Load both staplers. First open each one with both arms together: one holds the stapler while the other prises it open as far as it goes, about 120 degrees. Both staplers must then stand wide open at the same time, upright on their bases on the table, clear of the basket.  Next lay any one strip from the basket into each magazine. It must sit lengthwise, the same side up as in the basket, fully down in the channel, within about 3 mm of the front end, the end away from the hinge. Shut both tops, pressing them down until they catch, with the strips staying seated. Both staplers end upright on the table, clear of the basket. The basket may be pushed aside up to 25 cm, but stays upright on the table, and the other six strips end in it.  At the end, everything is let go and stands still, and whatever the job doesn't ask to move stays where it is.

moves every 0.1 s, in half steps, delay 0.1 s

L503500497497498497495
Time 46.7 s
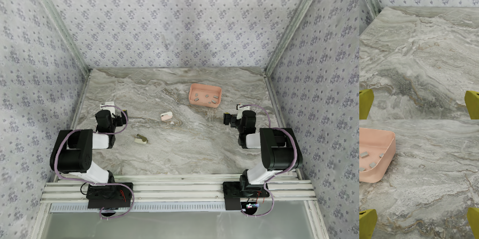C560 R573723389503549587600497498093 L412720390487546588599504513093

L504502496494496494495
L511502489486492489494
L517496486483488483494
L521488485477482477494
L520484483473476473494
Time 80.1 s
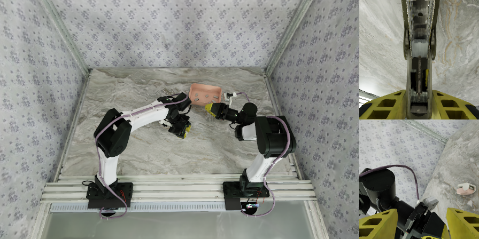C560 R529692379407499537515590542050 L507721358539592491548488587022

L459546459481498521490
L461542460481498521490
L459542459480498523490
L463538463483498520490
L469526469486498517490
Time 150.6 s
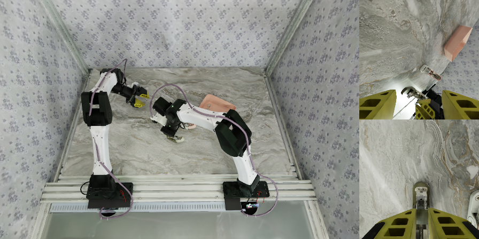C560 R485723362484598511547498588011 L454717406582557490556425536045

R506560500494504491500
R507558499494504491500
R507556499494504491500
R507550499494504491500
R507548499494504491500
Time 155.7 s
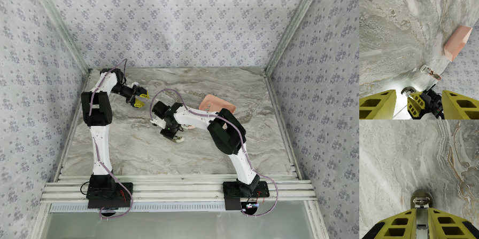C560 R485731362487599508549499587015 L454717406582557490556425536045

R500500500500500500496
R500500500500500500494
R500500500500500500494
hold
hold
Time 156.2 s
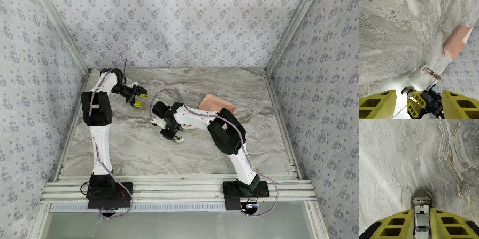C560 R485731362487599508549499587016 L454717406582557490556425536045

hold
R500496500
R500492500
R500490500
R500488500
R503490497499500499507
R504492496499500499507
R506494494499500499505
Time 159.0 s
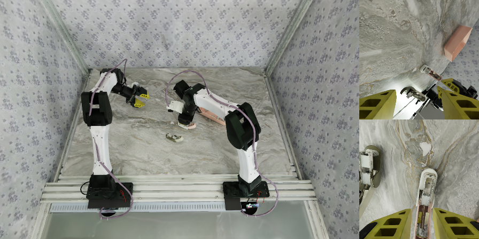C560 R507719379481598505528501596022 L454717406582557490556425536045

R541480538508454526500
R534482534508454526500
R535484538508454526500
R537484543508452526500
R531488543507454524500
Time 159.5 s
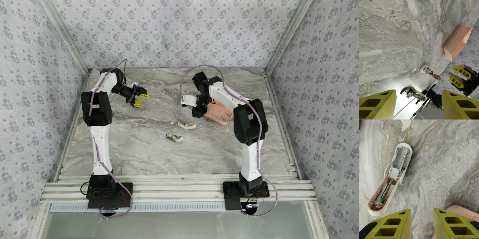C560 R520717389471596505508497600022 L454717406582557490556425536045

R537500537501454521500
R541510530496454521500
R537510523494456520500
R531512517494460520500
R520514506494464520500
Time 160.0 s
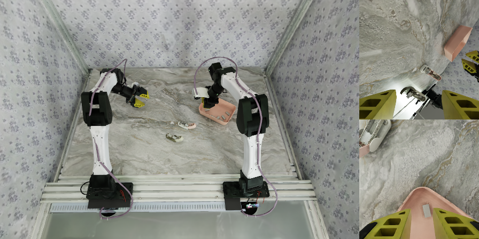C560 R532717401464593503488493599022 L454717406582557490556425536045

R510516499493468518500
R503516494493474516500
R497518491493480516500
R493518490491484514500
R490520490491488514500
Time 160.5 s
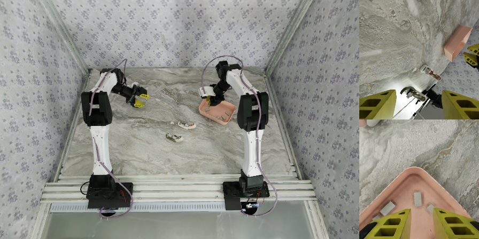C560 R537719404461592498475492597022 L454717406582557490556425536045

R489520491493490513500
R489518489493492513500
R486518489493494513500
R484522490491496511500
R483522489491498511500
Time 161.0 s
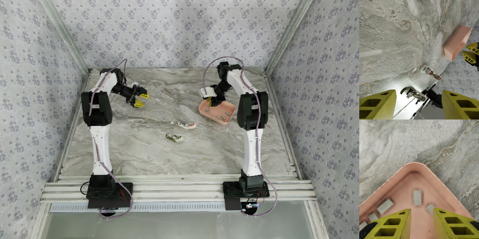C560 R538721404461592497472491596022 L454717406582557490556425536045

R483520489491498511500
R483514489494498511500
R483514489494498511500
R483514489494498511500
R483514489494498511500
R486514491494498508500
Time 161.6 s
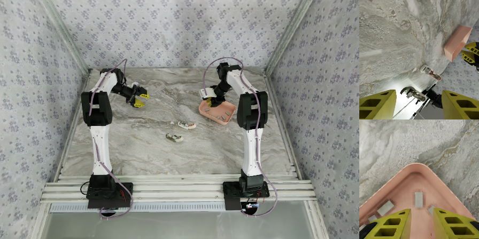C560 R537722403459591495472493596022 L454717406582557490556425536045

R490510496496498507500
R493508499
R496504501
hold
hold
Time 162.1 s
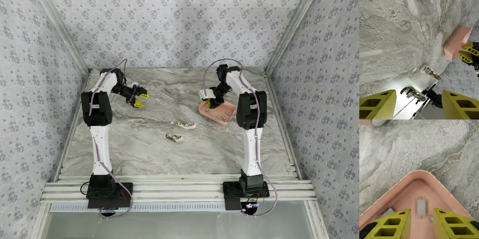C560 R536724402456589492471494596022 L454717406582557490556425536045

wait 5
R501502501
R501506504
R504518504503502500500
R506528506
R507540504
R507544501
R508544500500504500500
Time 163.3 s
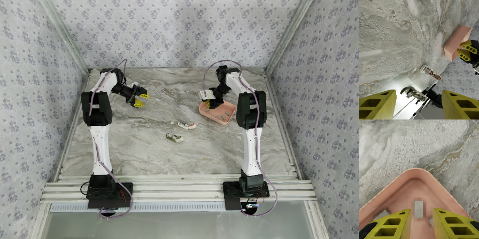C560 R536728404456589494471492596022 L454717406582557490556425536045

R507538499
R506532497
R504526501
R504524499
R504524496
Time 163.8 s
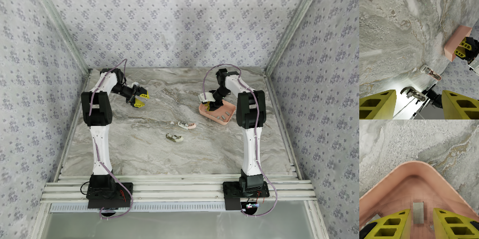C560 R536732404455589495472491595022 L454717406582557490556425536045

R504526493
R504522493
R504520493
R504516493
R506514492
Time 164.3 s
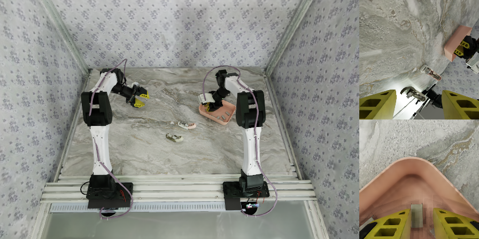C560 R536734405455589496472490595022 L454717406582557490556425536045

R504512490
R504512490
R503510492
R503508492
R504508493
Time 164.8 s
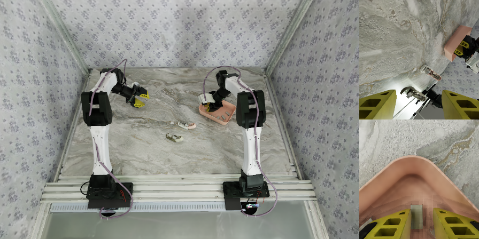C560 R536735404454589496472490596022 L454717406582557490556425536045

R504508493496500496500
R504508493496500496500
R504508493497500494500
R504508493496500496500
R504508493496500496500
R504508493496500496500
R504508493
R504506493
R504506493
R504506493
R504506493
R504506493
R503506494
R504506493
R503506494
R503506494
R503506494
R503504494
R503506494
R503506494
R503506494497502497495
R503506494497500497495
R504506496497500497494
R504506499500500497494
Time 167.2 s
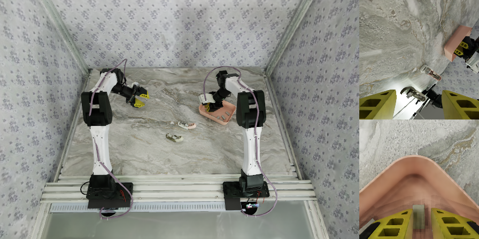C560 R536735404454589495473492596016 L454717406582557490556425536045

R503506500500500497494
R501506501501500499495
R501506504501500499495
R503506506503500500495
R501506507504500499495
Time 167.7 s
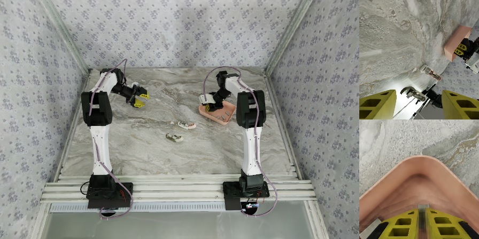C560 R537735402455589493473494596003 L454717406582557490556425536045

R500506511
R499506513506500500500
R500504514507500501500
R500506514507500501500
R499506513507500501507
R499506513506500500500
R497506514507500501500
R499504513507500501500
R499504513508500500500
R497506514507500501500
R497506514507500501500
R499504513507500501500
R499504513508500500500
R499506513506500500500
R499506513506500500500
R499504513507500501500
R499504513507500501500
R499504513506500500500
R499500513507500501500
R499492513508500500500
R499484513508500500500
R497468511507500501522
R499452513507500501522
R496438518510500501514
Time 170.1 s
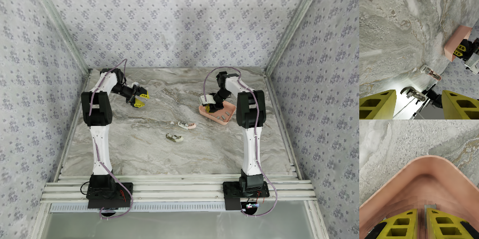C560 R537735400456589488473499596021 L454717406582557490556425536045

R491424531517500503500
R489422531517500506500
R483420534520500511500
R479424535520500514500
R477428537521500516500
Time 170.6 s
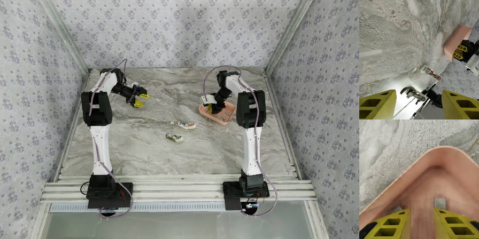C560 R540733398462591486473504596022 L454717406582557490556425536045

R476430541523500517500
R476432541523500517500
R473432541523500517500
R473434541524500516500
R476440535521500516500
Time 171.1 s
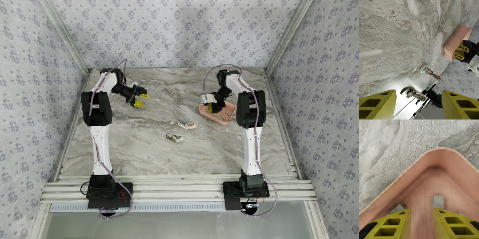C560 R540731400462592488473501596022 L454717406582557490556425536045

R479450524515500516500
R481454521515500513500
R486462517514500511500
R490474513510500507500
R496490510507500504500
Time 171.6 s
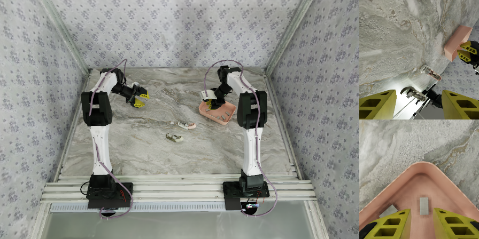C560 R537724402456590493473494596022 L454717406582557490556425536045

R499506507
R501510504
R501510501
R501510499
R503510497
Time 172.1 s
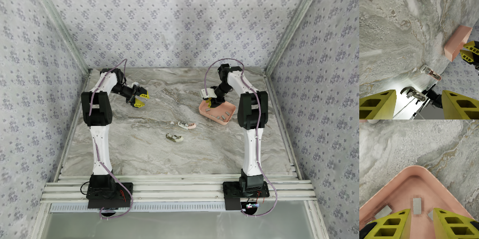C560 R537723404455589496473491596022 L454717406582557490556425536045

R503510494
R503510494
R503510494
R503510494
R503510494
R501508496
R500506497
R501506499
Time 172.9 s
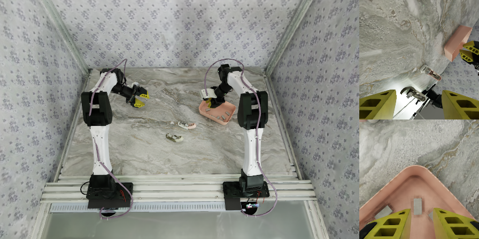C560 R537724403455589495473492596022 L454717406582557490556425536045

R501506499
R501510499
R501514499494500497500
R504524499493500496500
R506534500490502496500
R506546500490502496500
R507548501490502496500
R506542503493500496500
R504536504
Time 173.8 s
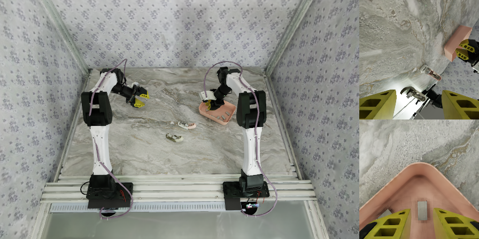C560 R537729402456589490473497596022 L454717406582557490556425536045

R504534507
R504532507
R503532506
R503534503
R504536499
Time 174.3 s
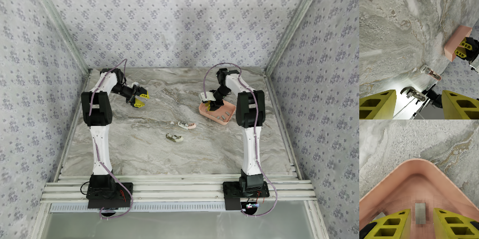C560 R537732404456589491473496596022 L454717406582557490556425536045

R506536497
R506534497
R504528499
R504526499
R506524497
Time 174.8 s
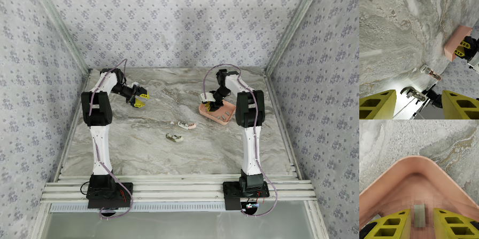C560 R537733404456589491473496596022 L454717406582557490556425536045

R504524496
R504524496
R504520496
R503514497
R501504499
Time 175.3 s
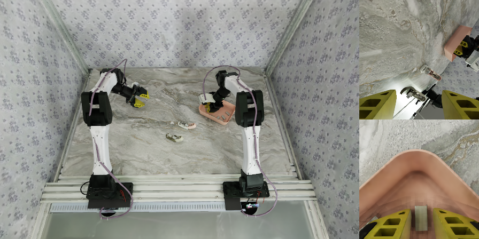C560 R537736403457590490473498596022 L454717406582557490556425536045

hold
hold
R503502500500502500495
R503502500500502500495
R501502499500500500494
R500500497500500500494
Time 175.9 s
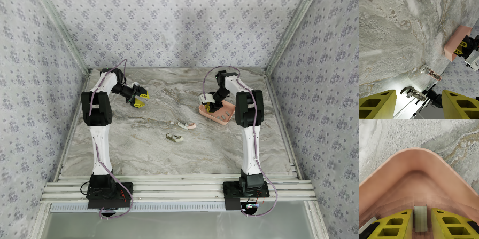C560 R537736403457590490473498596017 L454717406582557490556425536045

R500500497500500500494
R500500500500500500495
R501500501501500499495
R501500501501500499495
R501500501501500499495
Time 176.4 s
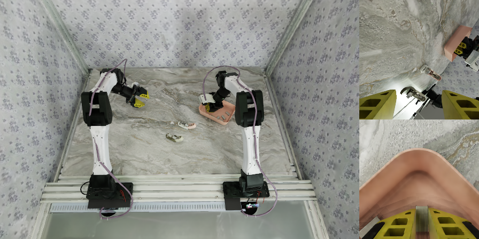C560 R537736403457590489473498596011 L454717406582557490556425536045

R501500501501500499507
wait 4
R501492501
R501484501
R501462501
R501440501
R499410496501504499500
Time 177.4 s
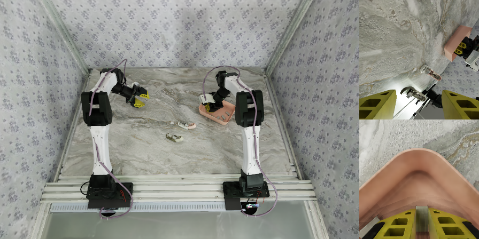C560 R538736403457590489473498596011 L454717406582557490556425536045

R492384491500508497500
R477362477500520494500
R465344467501528493500
R466364469503524497500
R459386453499532496500
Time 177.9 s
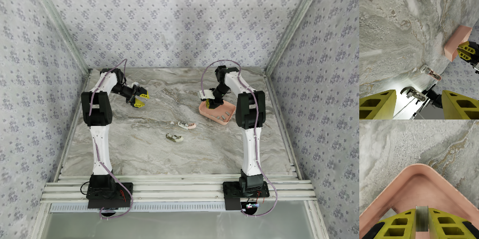C560 R534721402461592495481497598011 L454717406582557490556425536045

R461414440493542493500
R454432433493550493500
R441430443501554496500
R437434456511558500500
R439442467516562501500
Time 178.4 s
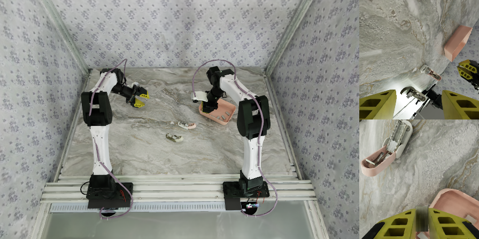C560 R526715387468595496506506600011 L454717406582557490556425536045

R442454473517560503500
R442458481517558506500
R456458498518544507500
R463460505518536510500
R466464508518530510500
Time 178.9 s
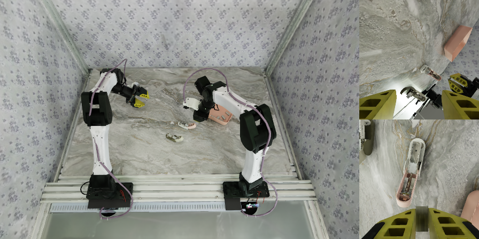C560 R519716378473596506533504594011 L454717406582557490556425536045

R467466501517526511500
R469460505517516511500
R470458510517512511500
R473456515517510511500
R473460510517510511500
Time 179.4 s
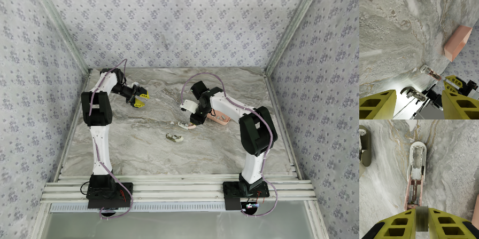C560 R516719376474596510543502590011 L454717406582557490556425536045

R472462506515508513500
R474460508515506513500
R474456511515506513500
R474456511515506513500
R474454511515504513500
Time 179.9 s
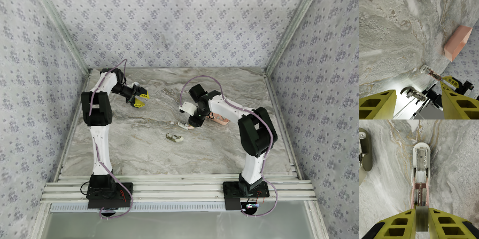C560 R515721374474596511546502589011 L454717406582557490556425536045

R477454511515502513500
R480452514516502510500
R482452515516500510500
R482452515514500511500
R482450515514500511500
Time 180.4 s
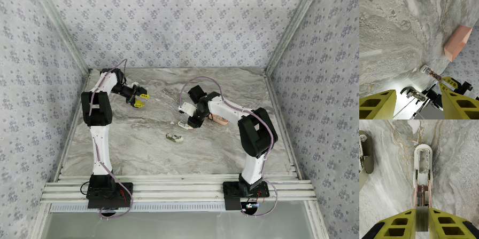C560 R514721373474596512547502588011 L454717406582557490556425536045

R483456514513500510500
R487468513510500507500
R490482510507500504500
R493490510
R494492508
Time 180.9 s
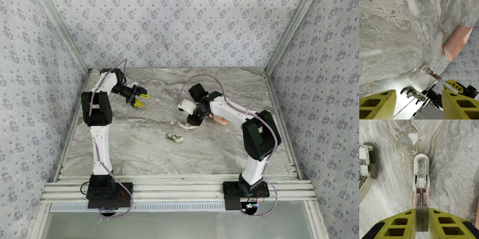C560 R512716374470594517547499588011 L454717406582557490556425536045

R496492507
R499496504
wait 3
R494502503
R487502507
R470508515499504501500
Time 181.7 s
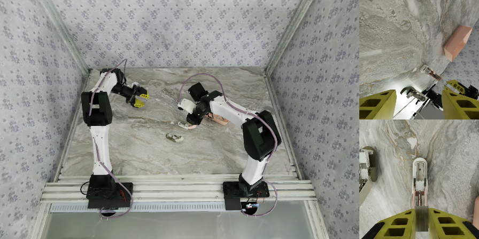C560 R511714375469593519547498588011 L454717406582557490556425536045

R457516522
R456542524494506497500
R459568521492506494500
R476582513490506493500
R487580510492506494500
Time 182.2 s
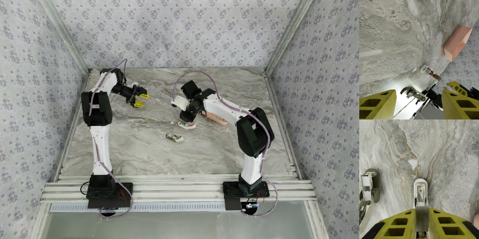C560 R502716379468593520549498587011 L454717406582557490556425536045

R493568510496504496500
R497566506496504496500
R500568500494502494500
R504572493490502493500
R507576487489500491500
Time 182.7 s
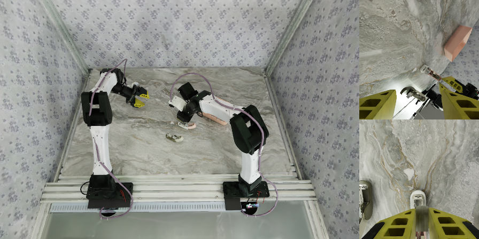C560 R500720383466591523550496586011 L454717406582557490556425536045

R510576484489500491500
R511576483489500491500
R511570483489500491500
R511566483489500491500
R511564483489500491500
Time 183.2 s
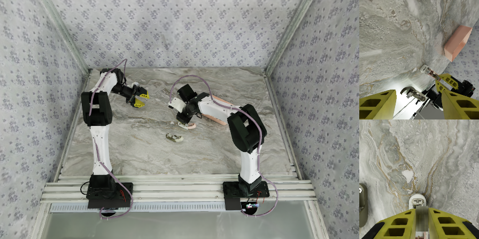C560 R499723383466591524550496586011 L454717406582557490556425536045

R513562482487500490500
R514562480487500490500
R514560480487500490500
R514558480487500490500
R514558480487500490500
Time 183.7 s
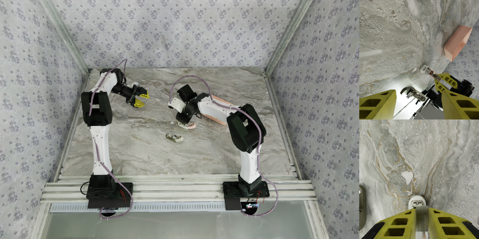C560 R499724383466591523550496587011 L454717406582557490556425536045

R516550482489500491500
R510530487492500494500
R504508496
hold
hold
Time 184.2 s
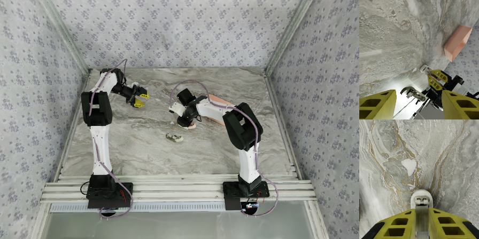C560 R501731381470594518550499587011 L454717406582557490556425536045

hold
R499498501
hold
hold
hold
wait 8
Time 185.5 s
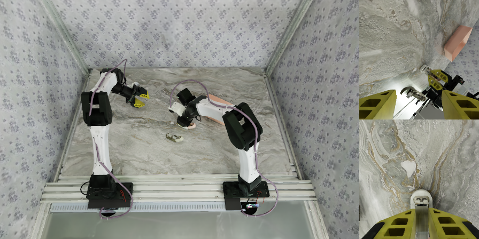C560 R501730381470593519550499587011 L454717406582557490556425536045

hold
R500500500500500500514 L501500499503504500500
L506500497507506499500
R500500500500500500507 L511500494514514497500
L516502490520520494500
R500492500 L521502487528528492500
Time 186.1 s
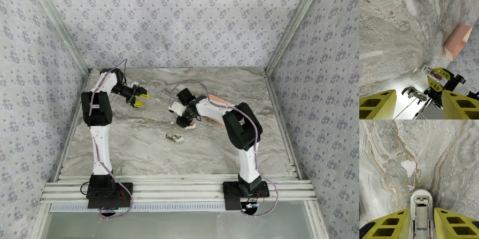C560 R501730381470594519550499587024 L454717406582557490557423530045

R500484500 L531504483533534490500
R500476500 L535504479535538487500
R500472500 L538506479535540487500
R501466499 L537506478534540486500
R501460499 L535508479535540485500
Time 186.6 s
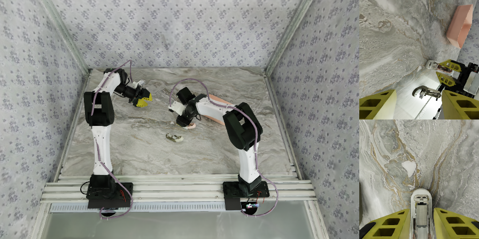C560 R500729381470594518550499587024 L459718403581556485557418503045

R504438499504502504500 L535506482535540485500
R507420496506502506500 L537502483537538483500
R517402489510502516495 L537500483537538483500
R524388485515502524495 L537500480535538482500
R537398478520504537490 L537502480535540482500
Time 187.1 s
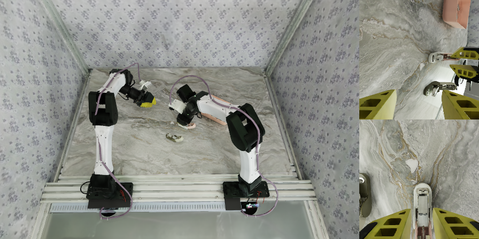C560 R502719380468593520550499586019 L465719400580556478548418468045

R550426468521502544491 L537504483535540482500
R551454466524500550492 L535504482534540483500
R538460473532496553495 L537502480534538483500
R530460482541492555495 L535502479535538485500
R526456486548490557500 L534504480534538486500
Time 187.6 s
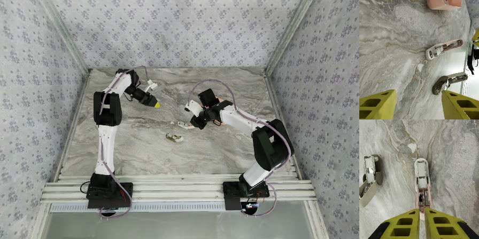C560 R517715371452583528556504583000 L470719397578555472531426440045

R520464492549488553500 L533506479534538486500
R514472494549488550500 L531506480535540487500
R500488503545486540500 L530510479535540487500
R493502507539486531500 L530510479534540489500
R484514513535486524500 L527514479535540490500
